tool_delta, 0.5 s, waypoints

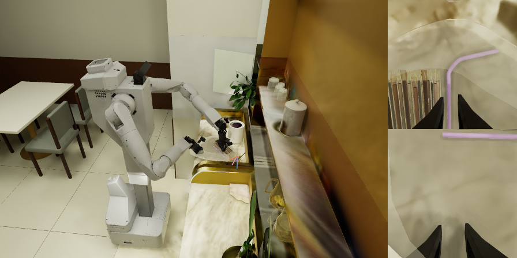R 63 1339 1624, 56 76 34, 52 0 -85, 25. L 237 1286 1576, 13 97 -21, -87 1 -49, 15. Base. Camera 1355, 0 56 83, 100 0 0

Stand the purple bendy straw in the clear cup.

R498499501500498500500 L491498519500498498501 B500500500
